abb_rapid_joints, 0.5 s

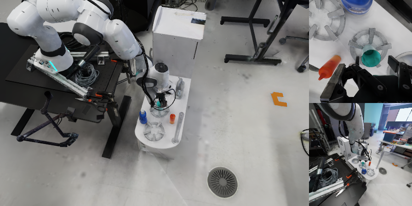R joints -7 67 8 -95 -24 161 -20, 602 29 92, 0 0 -100, -63 78 0, 70. Camera 760 -675 1266, -14 50 -85, 96 27 0
MoveAbsJ [-7.5,67.4,7.9,-95.0,-24.3,160.9,-20.3], vmax, fine, tool0;
g_MoveTo 70.1;

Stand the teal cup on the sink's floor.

MoveAbsJ [-7.4,71.7,7.8,-90.6,-24.9,161.0,-21.0], vmax, fine, tool0;
g_MoveTo 27.5;
